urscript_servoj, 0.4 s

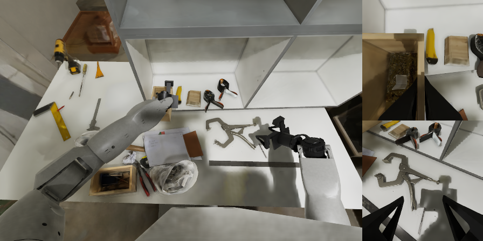R joints 21 -17 -18 111 13 -37 53, 448 -356 114, 61 35 -71, 50 -87 0, 85. L joints 31 34 -54 -91 85 37 -50, 644 120 107, 56 -5 -83, -8 -100 1, 11. Torso joints -66. Base. Head 0 62. Camera 159 60 798, 47 0 -88, 0 -100 0
servoj([0.3640, -0.3009, -0.3115, 1.9310, 0.2315, -0.6448, 0.9250]) # right
rq_move(13) # right
servoj([0.5369, 0.5927, -0.9340, -1.5840, 1.4759, 0.6536, -0.8809]) # left
rq_move(224) # left
set_torso([-0.066])
set_base([0.000, 0.000, 0.0000])
set_head([-0.0007, 1.0839])

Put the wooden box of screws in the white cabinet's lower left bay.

rq_move(11) # right
servoj([0.6382, 0.5260, -0.9651, -1.3962, 1.4689, 0.6493, -0.8159]) # left
rq_move(255) # left
set_base([0.000, 0.000, 0.0001])
